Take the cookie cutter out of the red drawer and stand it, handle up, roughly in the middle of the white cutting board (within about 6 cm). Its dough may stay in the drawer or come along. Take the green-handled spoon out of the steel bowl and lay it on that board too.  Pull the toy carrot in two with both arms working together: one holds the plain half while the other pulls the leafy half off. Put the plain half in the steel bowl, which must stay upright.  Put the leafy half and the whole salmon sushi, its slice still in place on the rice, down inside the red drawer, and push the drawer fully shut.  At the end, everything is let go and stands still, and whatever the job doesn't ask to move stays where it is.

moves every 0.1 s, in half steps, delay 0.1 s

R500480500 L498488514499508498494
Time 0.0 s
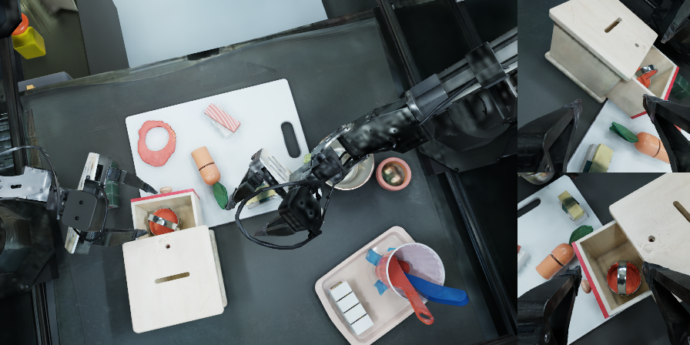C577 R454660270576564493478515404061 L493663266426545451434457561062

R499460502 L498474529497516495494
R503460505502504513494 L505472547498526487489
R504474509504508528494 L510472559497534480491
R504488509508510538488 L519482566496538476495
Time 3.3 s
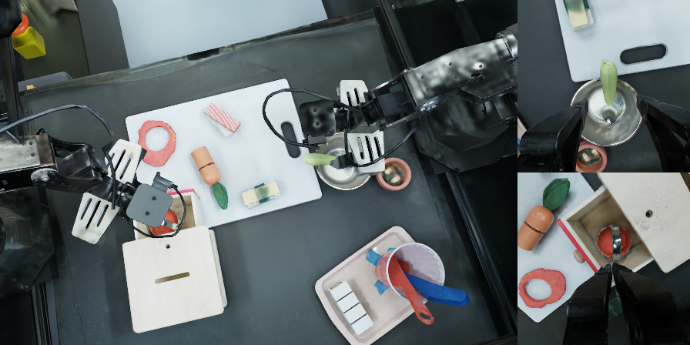C577 R453659272527596488464498407000 L533664298464593495485500599048

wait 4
R513514498503496511500 L492520498
R526530497508494523500 L482540497
R533556495510494532500 L478564496
R532574499512494532500 L478576496
R520554502509494521500 L486556498
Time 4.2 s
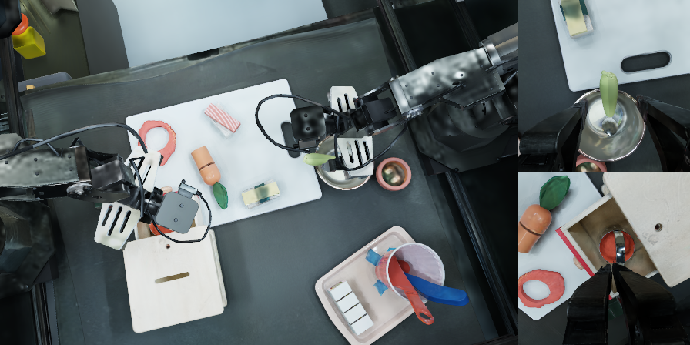C577 R458666271513599494468498405000 L528672297463593495485500599048

R507536512505498512500 L492542500
R499526525 L496538501
R494520536 L498528499
R490512543 L502516501
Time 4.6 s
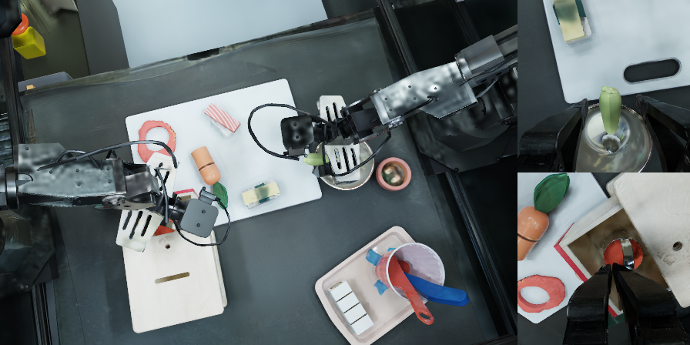C577 R459670273509600496468499405000 L526677297463593495485500599048

R487508544 L504508501
R487508544 L506508502
R489506538 L506506502
R489506530 L506506502
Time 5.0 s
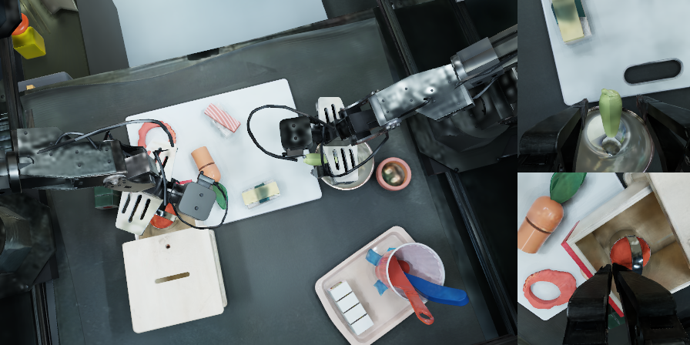C577 R458671279509600496468499405000 L526678297463593495485500599048

R493506519 L502504501500500500494
R494506513 L502502501500500500494
R495506511 L502500499500498500488
R495506511 L500500500500500500488
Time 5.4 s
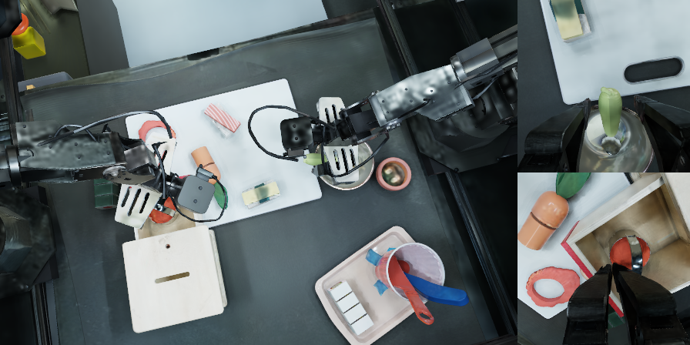C577 R458671280509600495468498405000 L527679297464593495485500599039

R495506511 L500500500500500500488
R497504512 L500500500500500500488
R495504509 L502502499500498500488
R498502506 L501500498500500500488
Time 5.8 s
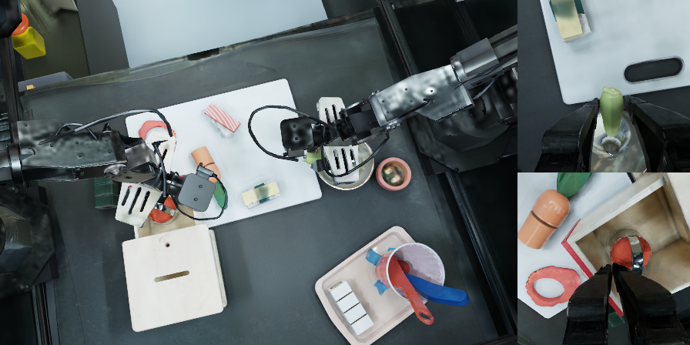C577 R457671281508600495469498405000 L527679297464593495485500599023

R497502503 L500500500500500500488
L500498500500500500494
L500500500500500500494
R499496498 L500500500500500500494
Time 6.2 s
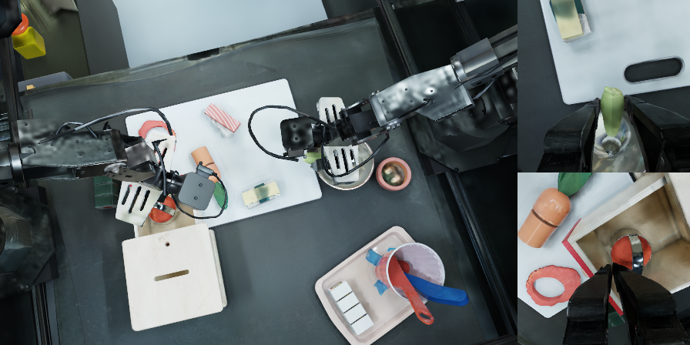C577 R457671281508600495469498405000 L527679297463593495485500599023

R500490494 L500498500500500500504
R499480483
R498474477
R500470471
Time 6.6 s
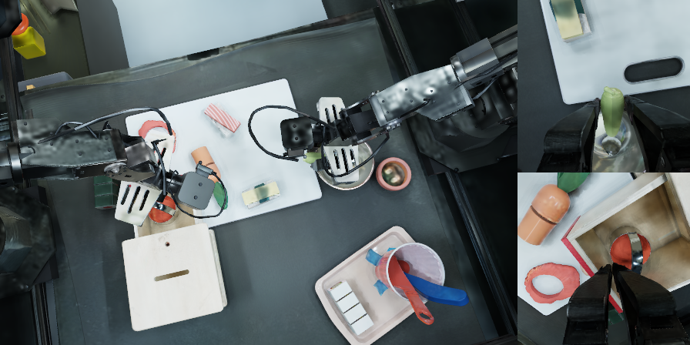C577 R456670280506600495470498404000 L527679297464593495485500599023

R500470471
R503478474
R501482475
R499486475
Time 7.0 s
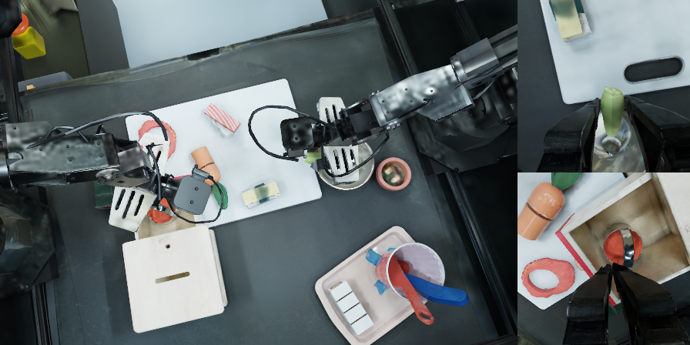C577 R456667278506600496471498404000 L527679297464593495485500599023

R493488473
R488492470
R485494471
R488498476498502499529
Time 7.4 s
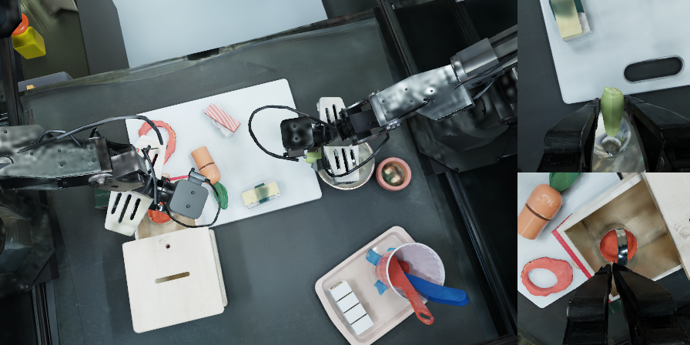C577 R455666277508600496471499404000 L527679297464593495485500599023

R493498481498502499529
R495498482498502499519
R497498482
R497498482
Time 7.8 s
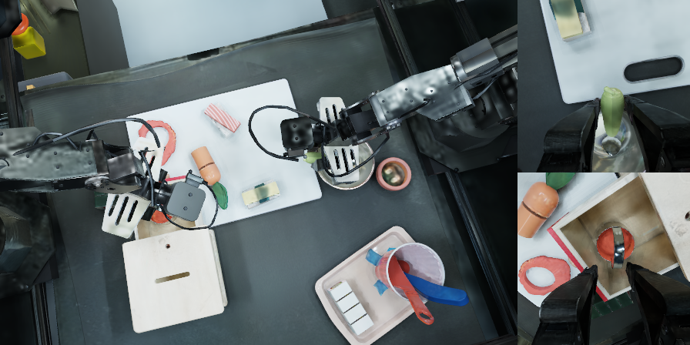C577 R454666276508600496471499404028 L527679297464593495485500599023

R497498482
R496500486
R498500491
R499500496
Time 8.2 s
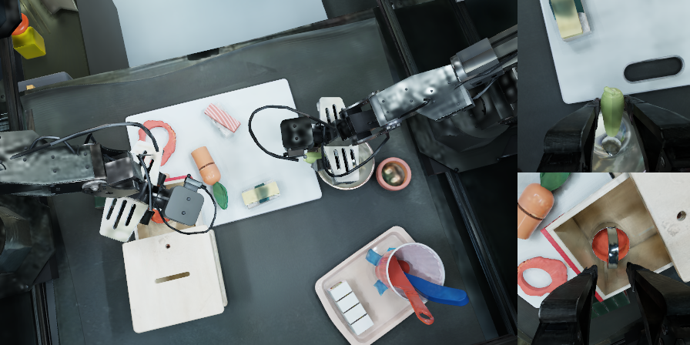C577 R454666275508600496470498405028 L527679297464593495485500599023

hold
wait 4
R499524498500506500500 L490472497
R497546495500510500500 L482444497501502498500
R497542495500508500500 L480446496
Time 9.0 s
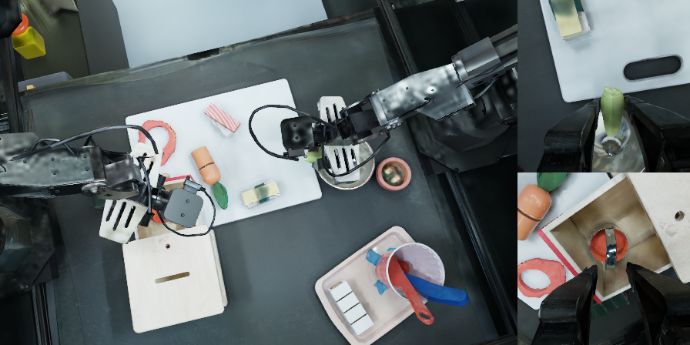C577 R454668274509600496468499405028 L527676297465594495486500599022

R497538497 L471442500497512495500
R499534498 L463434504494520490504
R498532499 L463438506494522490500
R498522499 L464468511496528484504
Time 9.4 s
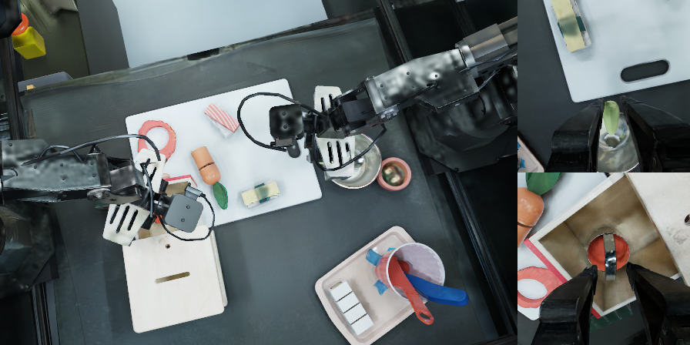C577 R454673274509599496467499406028 L522665298469595496494502600012

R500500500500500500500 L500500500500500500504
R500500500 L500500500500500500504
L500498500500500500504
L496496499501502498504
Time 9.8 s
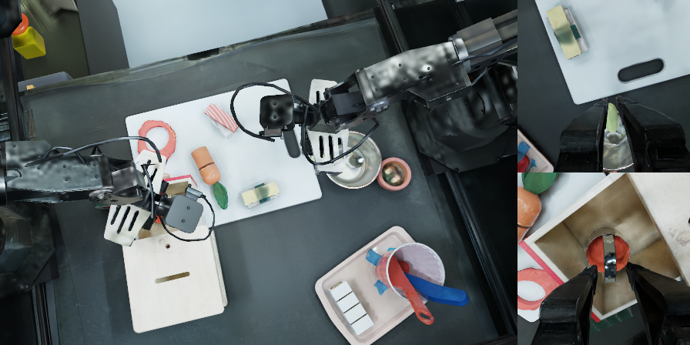C577 R453673273509600495467499406028 L522665298472596497498503600004

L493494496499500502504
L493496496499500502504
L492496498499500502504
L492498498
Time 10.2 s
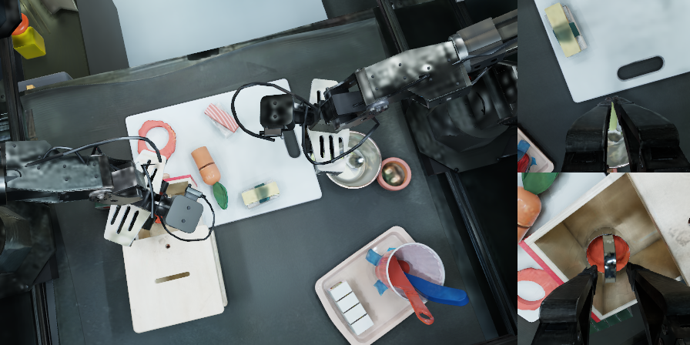C577 R453673273509600495467499406028 L522665298472596497499503600000

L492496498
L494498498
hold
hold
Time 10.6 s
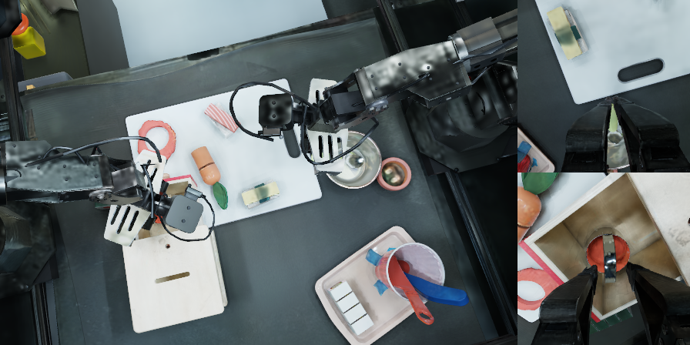C577 R453673273509600495467498406028 L521664298471596497499503600000

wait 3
L523502500501494502540
L541504501502490507540
L554506501502486507534
L550506500502486507514
L543508502503488503500
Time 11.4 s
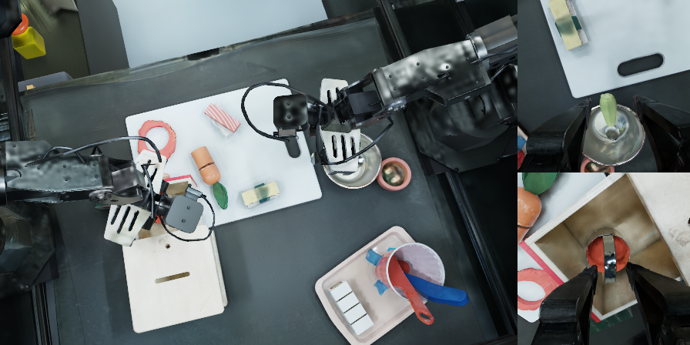C577 R454673273509600495467499406028 L527664298467594496494502600044

L537508502503490503500
L531508500501490502500
L529508500502492501500
L529508500502492501500
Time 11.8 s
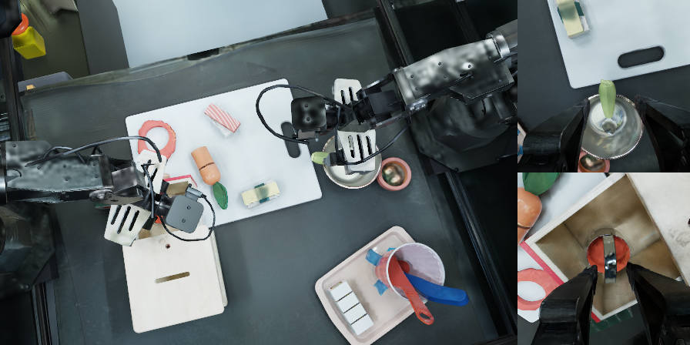C577 R454673273509600495467499406028 L531664299465593495490501599045

L527508499501492502500
L527508501502492501500
L522508502502494501500
L518510501
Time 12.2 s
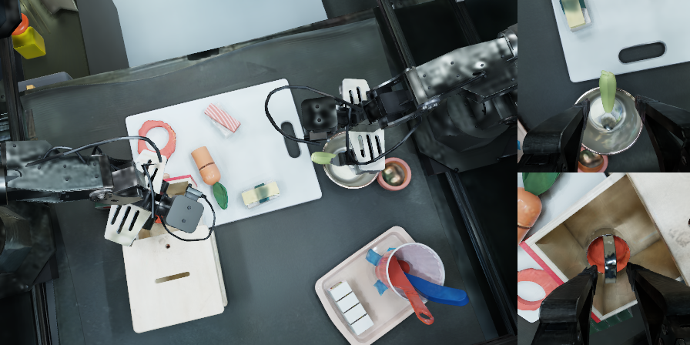C577 R454673273509600495467499406028 L534665299463593495487501599045

L513508499
L511508499
L510508501
L510508501
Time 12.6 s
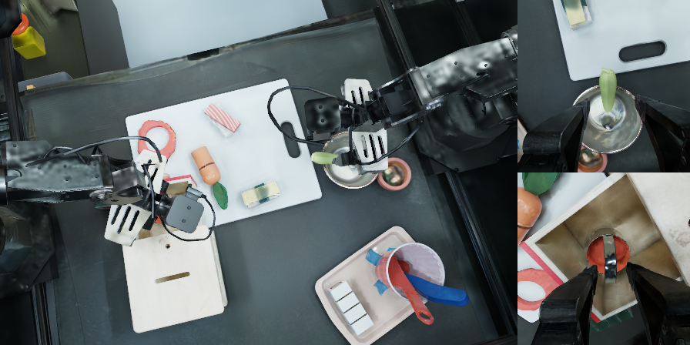C577 R454673273509600495467499406028 L534665299463593494487501599045

L508506500
L504504499
hold
hold
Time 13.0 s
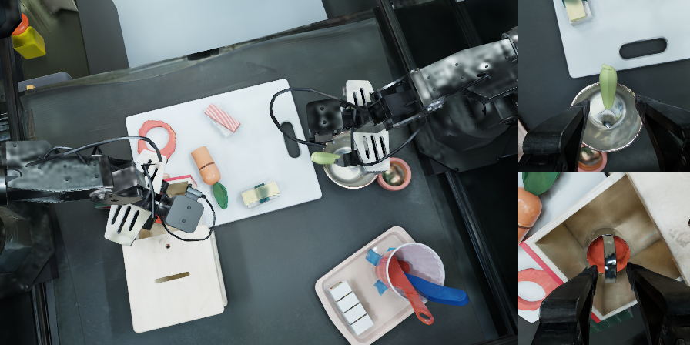C577 R454673273509600495467499406028 L535666299464593495486500599045

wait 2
L496522499500502500500
L491540495
L491550493501506498500
L493540494501506498500
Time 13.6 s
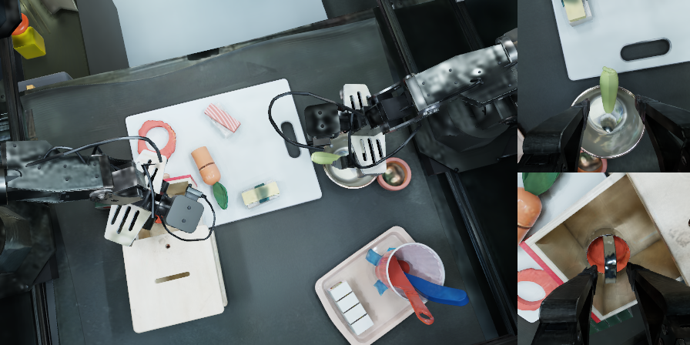C577 R454673273509600495467499406028 L534670298463593495487500599045

L493534496
L492530500
L494528500
L496520501
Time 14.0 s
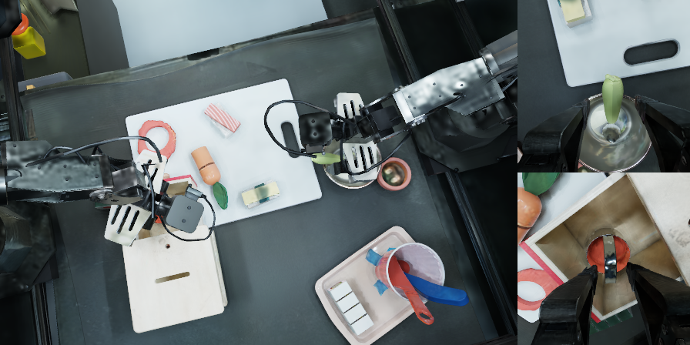C577 R454673273509600495467499406028 L533675297463593495487500599045

L496518501
L495518503
L495520503
L495520503
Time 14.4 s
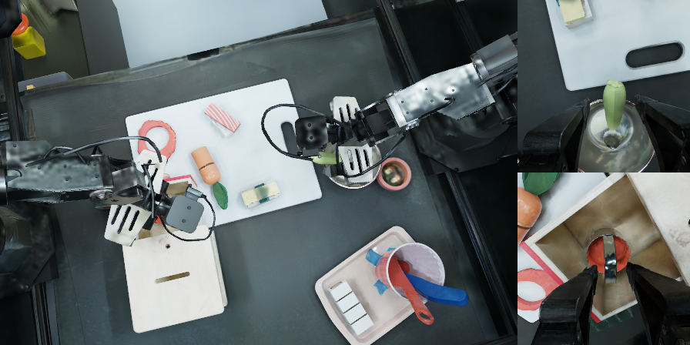C577 R454673273509600495467499406028 L532678297463593495487500599045

L499516504
L499510504
L501506504
L501504504
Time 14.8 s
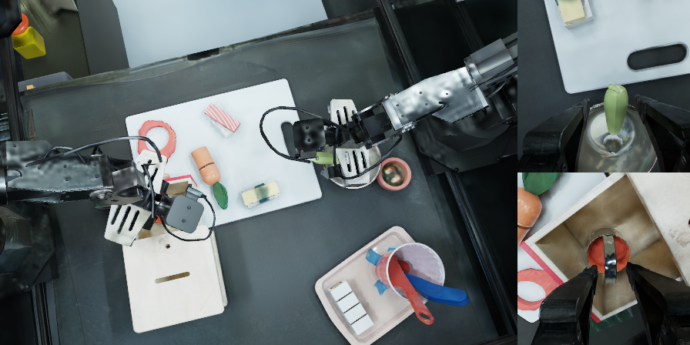C577 R454673273509600495467499406028 L531679297463593495487500599045

L501504504
L501504504
L501504504501502498494
L501502504501502498494
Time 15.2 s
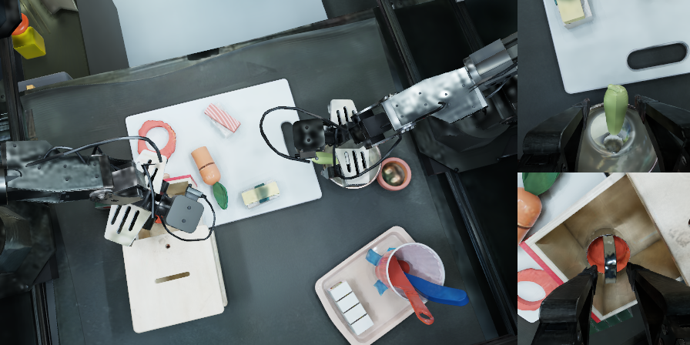C577 R454673273509600495467499406028 L531679297463593495487500599043

L501502502500502500488
L501500502500502500488
L500500500500500500488
L498500501500500500488
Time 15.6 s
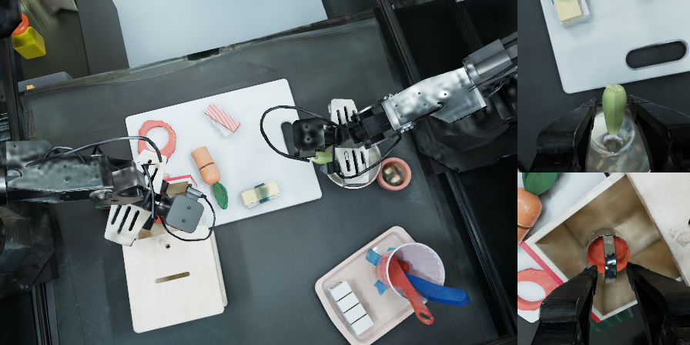C577 R454673273509600495467499406028 L532680297464593496488500599027

L498500499500500500488
L500500500500500500488
L498498499500500500494
L500500500500500500494
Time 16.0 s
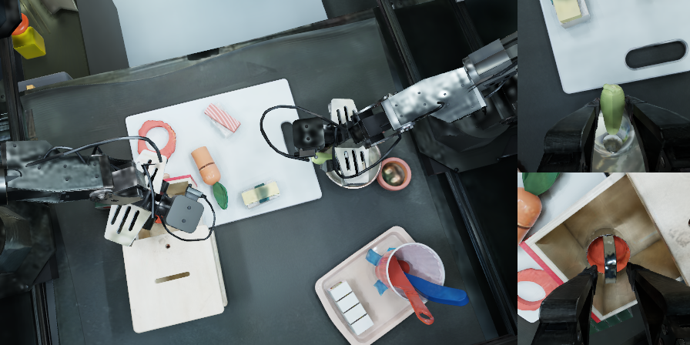C577 R454673273509600495467499406028 L532680297464593496489500599023

L500500500500500500494
L498498499500500500504
L500500500
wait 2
R500504500 L490470497
R502508501499496502500 L482442497499502498500
R502508501 L480444496
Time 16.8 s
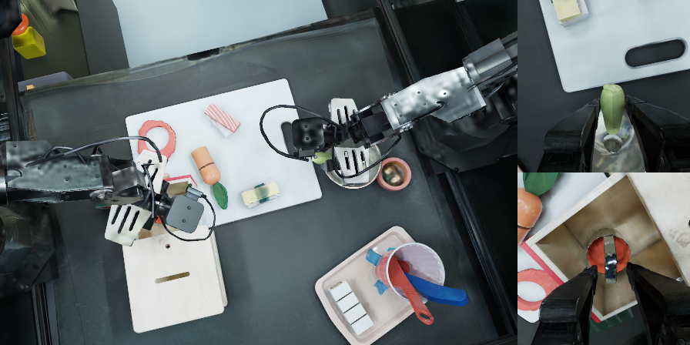C577 R454674274509600495467498406028 L531677297466594497489500599023

R500506500 L476436497498508499500
L471428498497512497500
R501502498500500500494 L461436506494524492500
R501502498500500500494 L453452512491532487500
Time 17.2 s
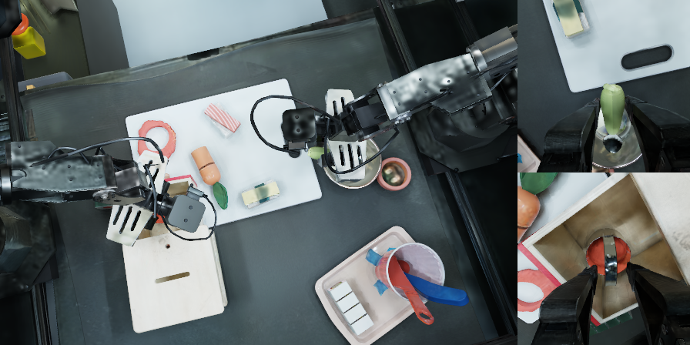C577 R454674273508600495468498405027 L527667297470595497496501600023

R502502501500500500488 L449482519491538481500
R500500500500500500488 L446502522491538479500
R500500500500500500489 L445512526491540479500
R500498500501500498492 L443514525493540481500
